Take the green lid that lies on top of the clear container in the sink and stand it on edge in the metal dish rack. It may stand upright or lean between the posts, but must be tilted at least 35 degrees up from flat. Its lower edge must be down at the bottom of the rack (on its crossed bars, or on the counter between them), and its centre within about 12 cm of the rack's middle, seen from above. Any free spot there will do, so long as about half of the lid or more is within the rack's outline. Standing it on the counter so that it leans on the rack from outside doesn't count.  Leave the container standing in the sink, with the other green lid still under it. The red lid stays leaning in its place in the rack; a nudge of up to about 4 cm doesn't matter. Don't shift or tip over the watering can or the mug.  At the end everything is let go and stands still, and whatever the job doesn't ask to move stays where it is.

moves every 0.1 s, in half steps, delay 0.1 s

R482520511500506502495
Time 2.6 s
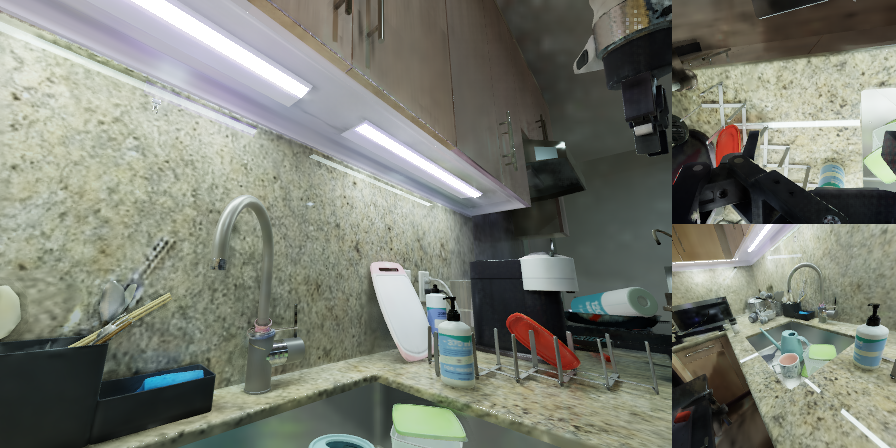C488 R616455341516596521418525448088e670401227

R464540521497512504495
R433576540497522508486
R407604552495530509490
R393622563493534509483
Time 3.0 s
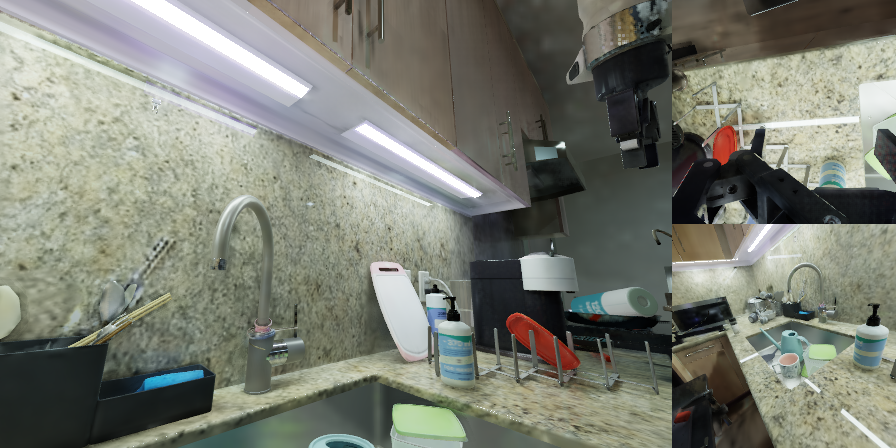C488 R610463344515597519414522454072e666398233

R388630568491536509491
R388632570490538511483
R389628574492540511491
R389622576492540511484
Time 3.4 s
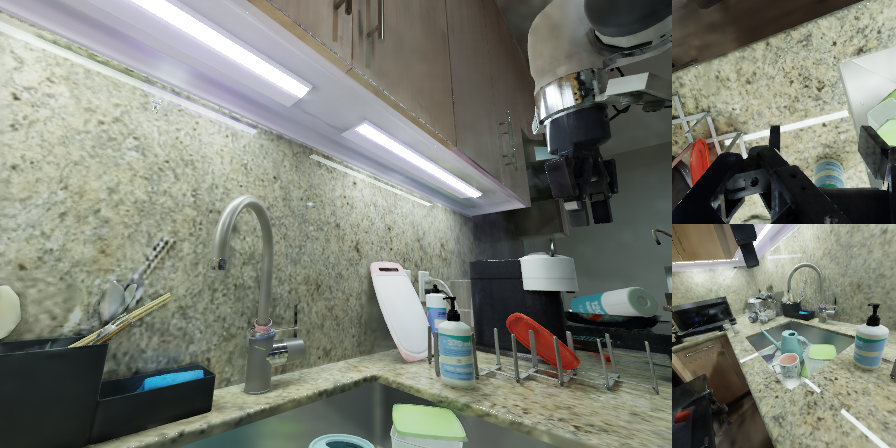C488 R594483352512598513406516468053e654392248

R389620578492540511491
R387622578492540511481
R389626580492540511487
R389630578492540511480
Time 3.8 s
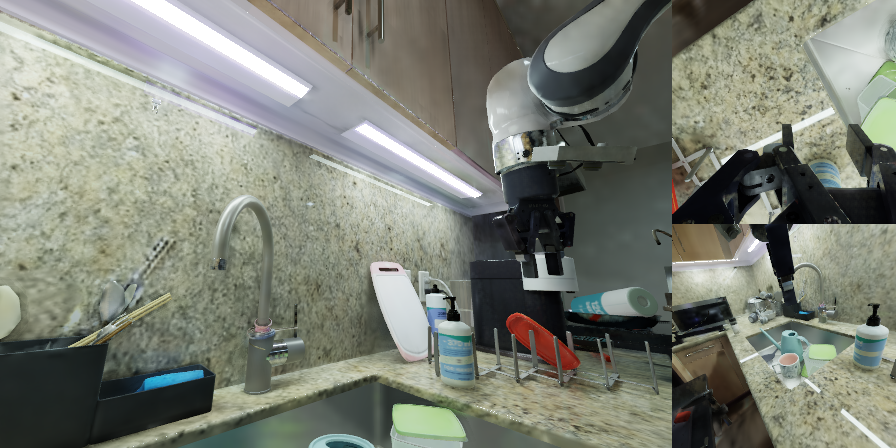C488 R579502361509599508402510486037e640391267

R389632578490540513487
R391636576490540513487
R393638575492540513494
R402634570492536511500
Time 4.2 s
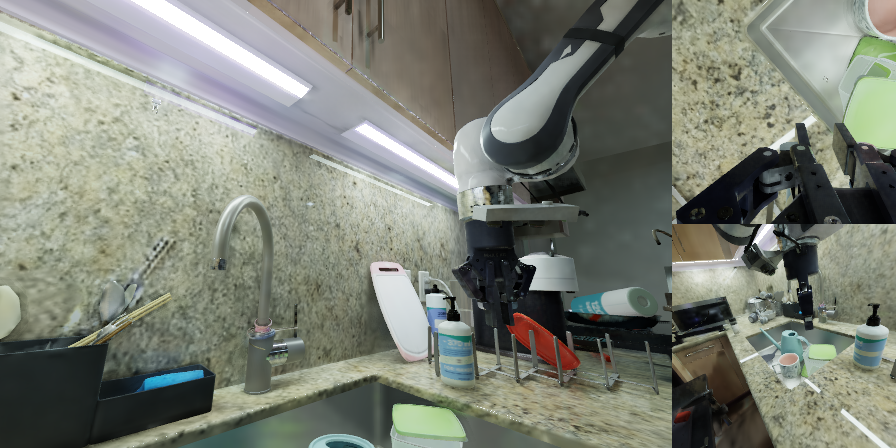C488 R565522370504600503400504504021e627397286

R410630561493532509500
R426612549495522507500
R439594539497514506500
R457566528499510504500
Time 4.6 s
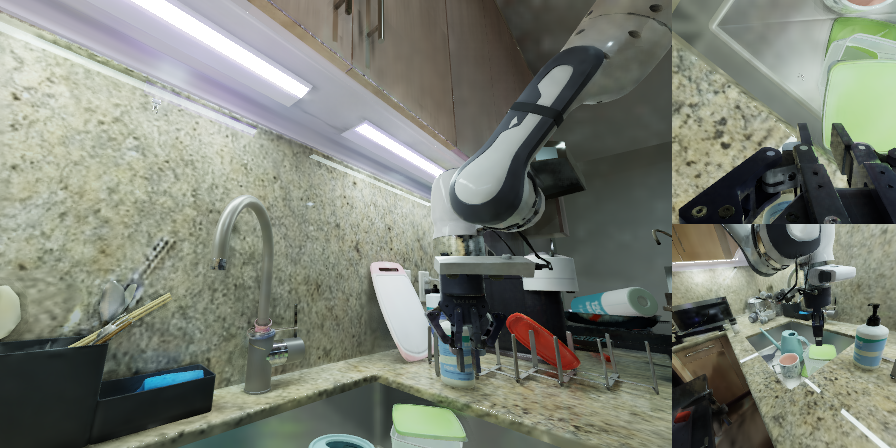C488 R556540376501600500401501515021e617406300

R469542519500506502500
R478518515
R484504512
R486496510
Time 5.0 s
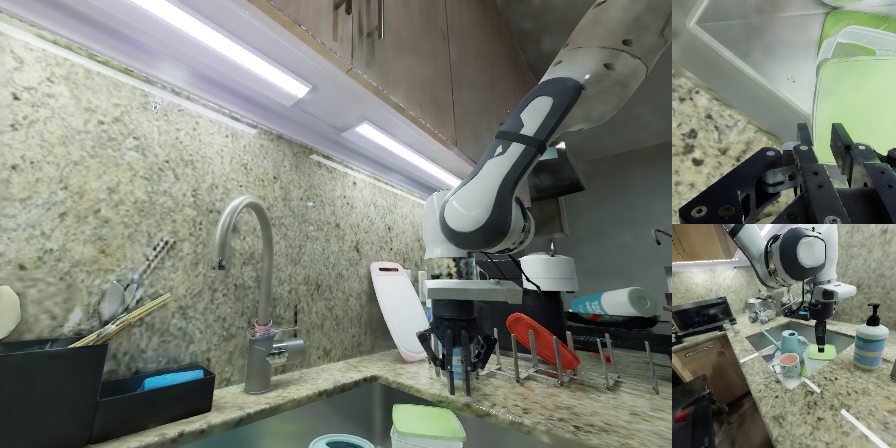C488 R554546377501600499401501516021e613410304

R489496508
R491496507
R491498507
R491498505
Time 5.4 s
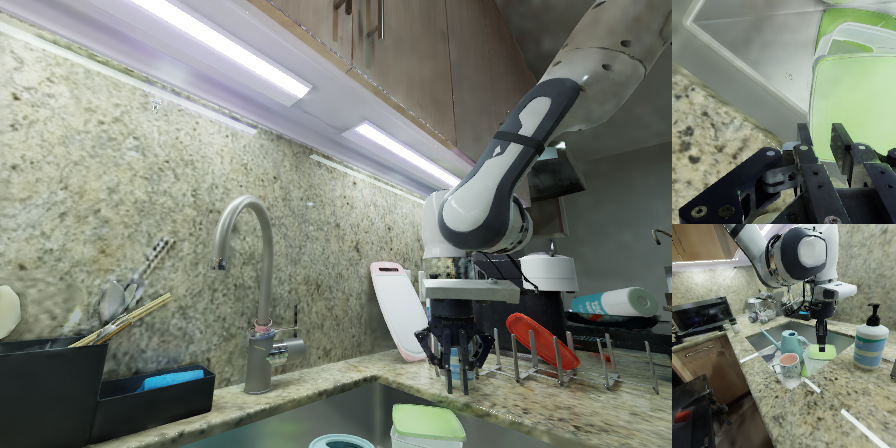C488 R553545378501600500401501517021e613410304

R493500503
hold
hold
hold
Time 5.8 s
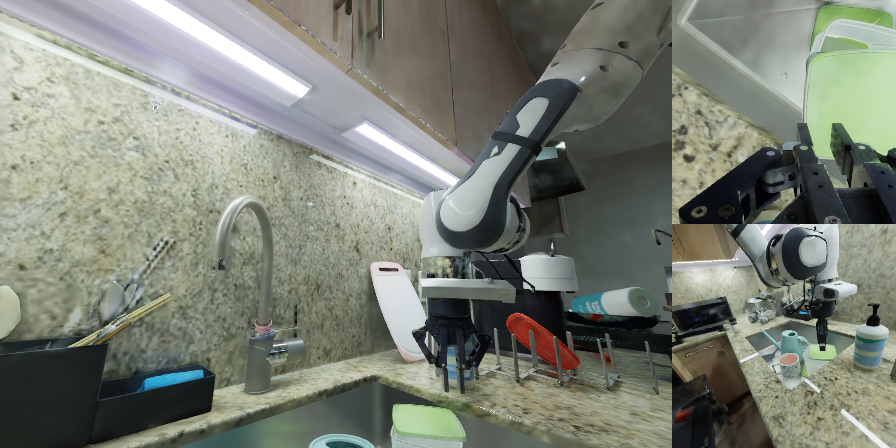C488 R552546379500600500402500518021e613411305

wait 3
R503512492
R504526488498496500500
R504542486
R502556488498494502500
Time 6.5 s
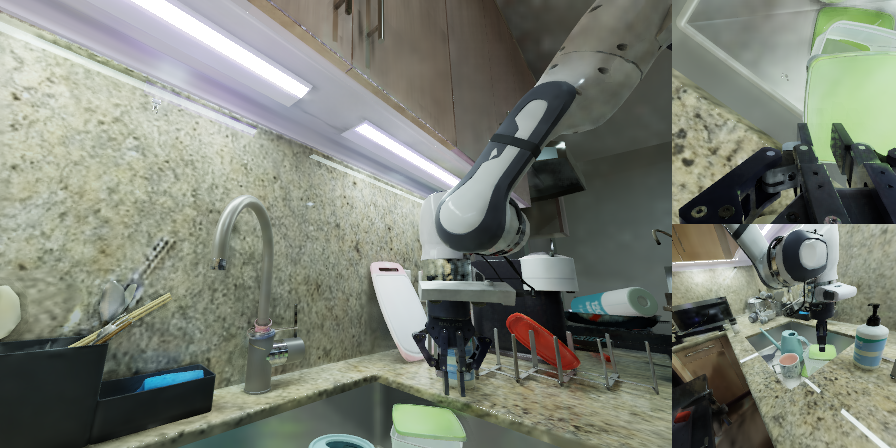C488 R552548378501600499402501518021e612412306

R499554494500494502500
R498548498502494502500
R498534500502494502500
R498522502502494502500
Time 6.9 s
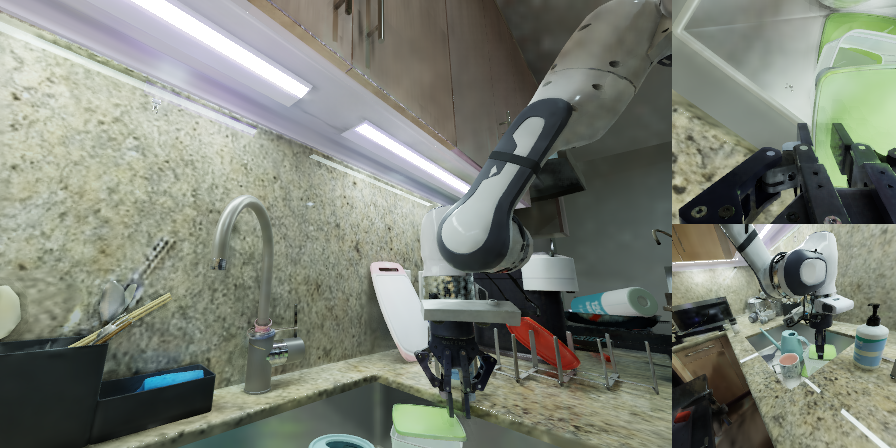C488 R553555376501600498402502518021e610415308

R497512504504494503500
R497508506504494503500
R497506506504494503500
R497506506502494502500
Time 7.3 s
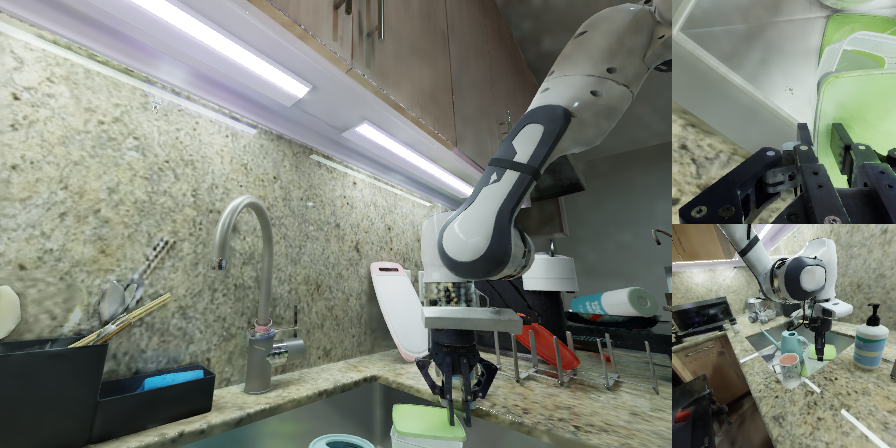C488 R553557376501600498402501518021e610416309

R497504506502494502500
R497504506502494502500
R499504504502494502500
R499504504502494502500
R499504504
hold
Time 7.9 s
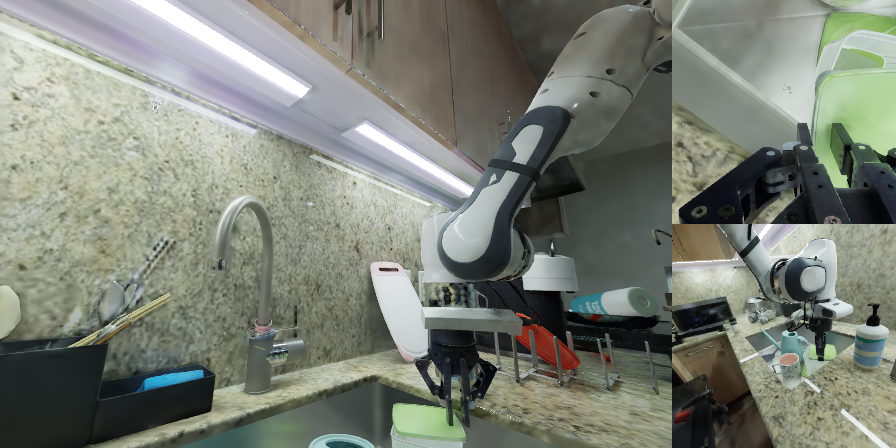C488 R552557377500600498401501516021e610416309

hold
hold
hold
R503502496
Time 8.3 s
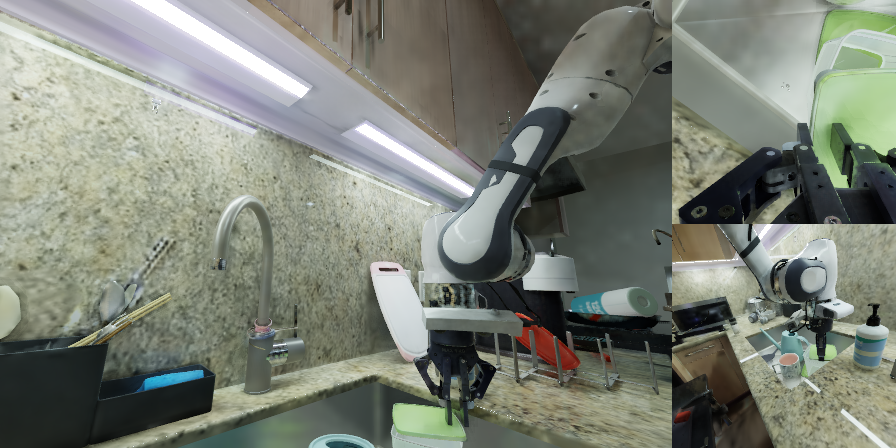C488 R552557377500600499401500515021e610416309

R501502496
R501502496
R501502496
R501502496500500500479
R503502496500500500479
R503502496500500500482
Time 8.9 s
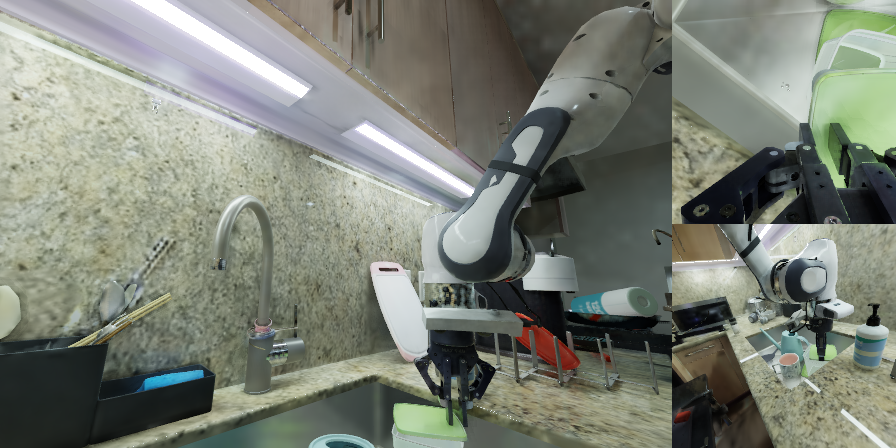C488 R552557377500600499401500515008e610416309

R503502496500500500492
R503502496500500500494
R503502496500500500494
R503502496500500500494
R503500496
R503500496
R503500496
R503500496
R499492494
R498484490
R498468490
R497452491
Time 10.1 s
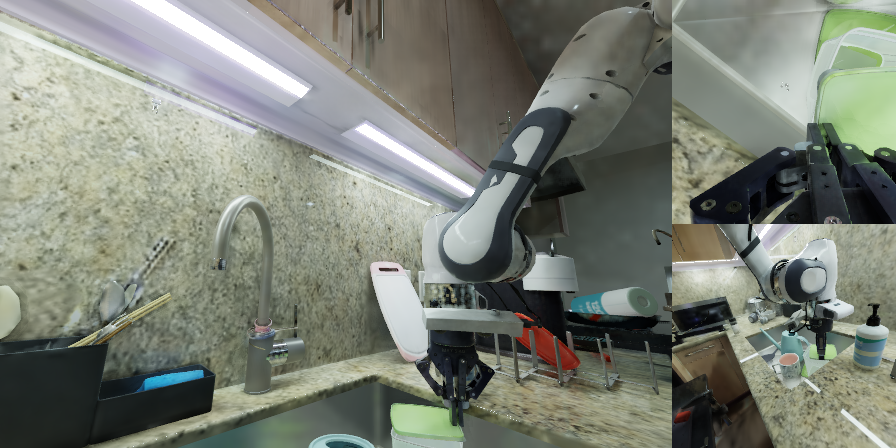C488 R552557377499600499401500515006e610416309

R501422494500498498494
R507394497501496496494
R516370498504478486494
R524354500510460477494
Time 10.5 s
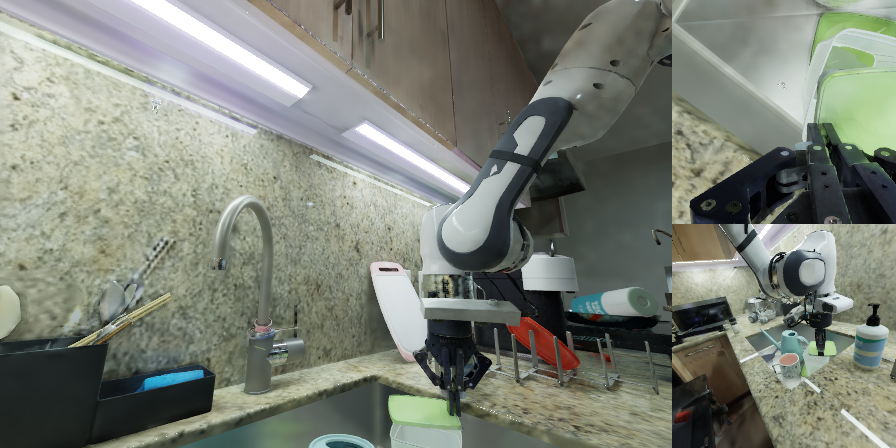C488 R551550377500600500401500512006e612412306

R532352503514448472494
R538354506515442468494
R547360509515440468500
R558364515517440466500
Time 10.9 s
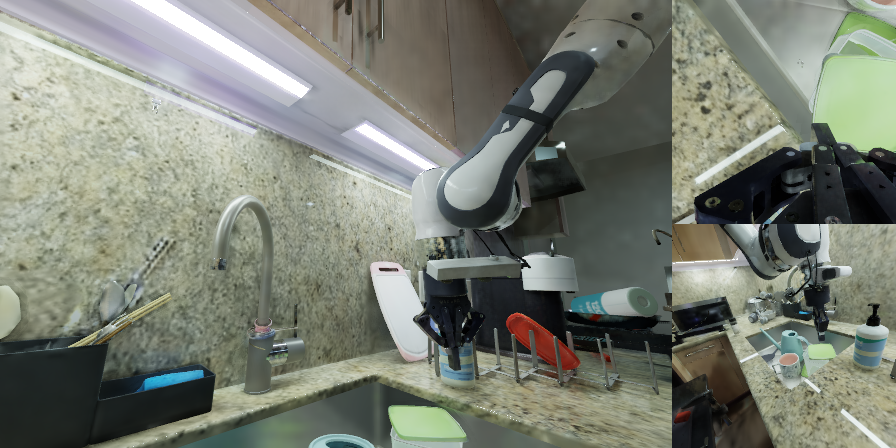C488 R554532378512599508402513484000e616405299

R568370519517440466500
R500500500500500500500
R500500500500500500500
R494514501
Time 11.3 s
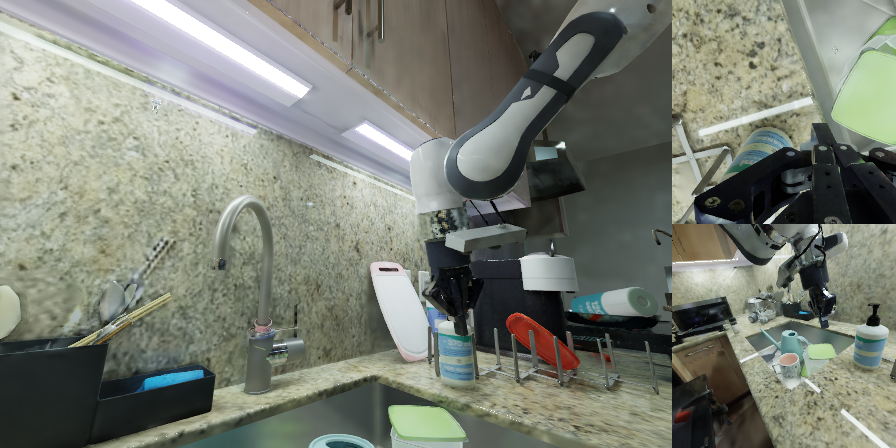C488 R558525379516598513407520470000e618402294

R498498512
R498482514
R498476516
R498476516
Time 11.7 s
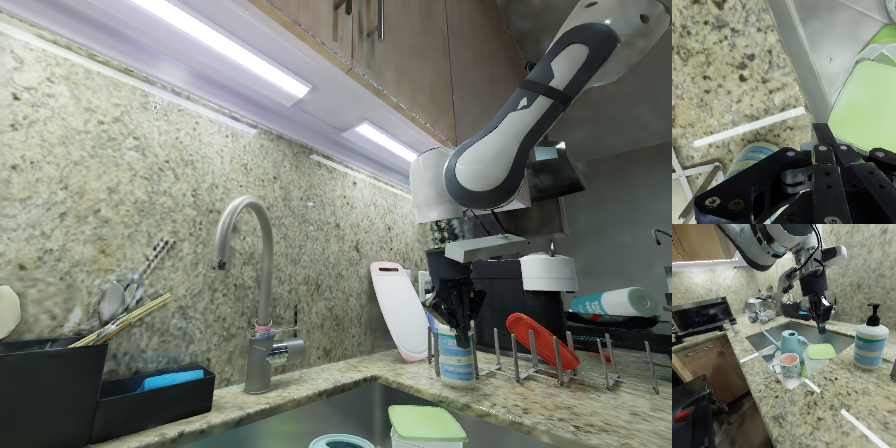C488 R558528378517598512407520469000e617403295

R494488515504506503521
R488502512501512506521
R480528509496526514518
R473554504491536519508
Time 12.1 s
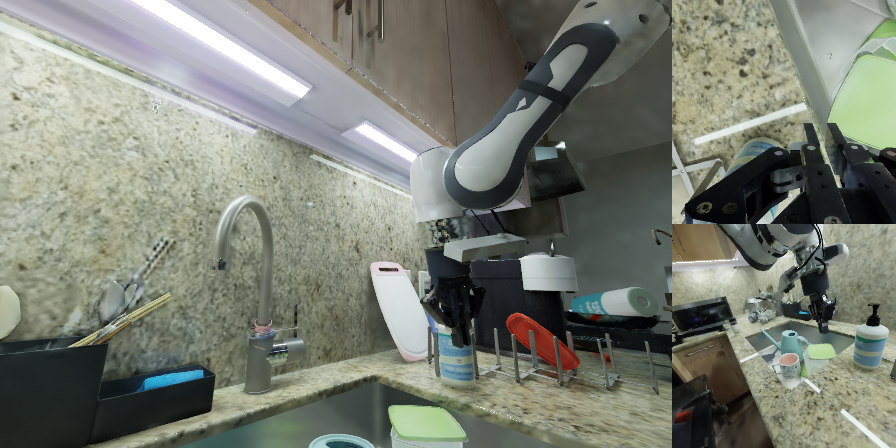C488 R557528379515598512406518472021e617404296

R471576504488544523500
R471588506486546524500
R474592508489542521500
R476592509489536517500
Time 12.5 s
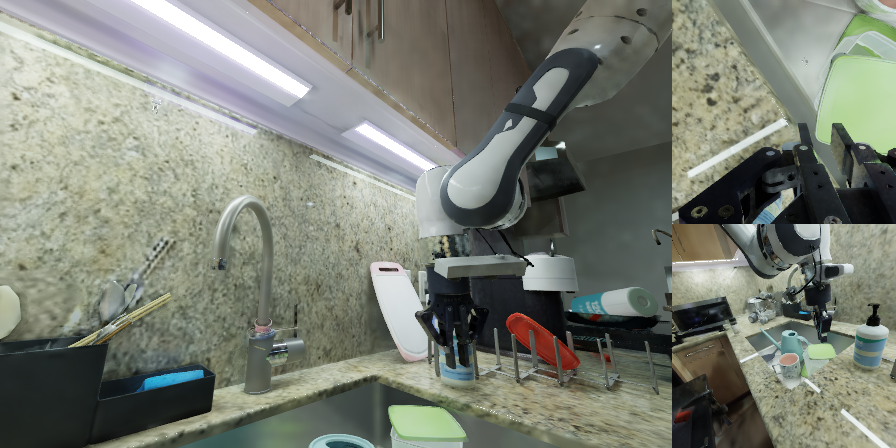C488 R554539378506600504401506490021e614407301

R478582509492524511500
R479570507495516507500
R479554507497510506500
R481540505497508504500
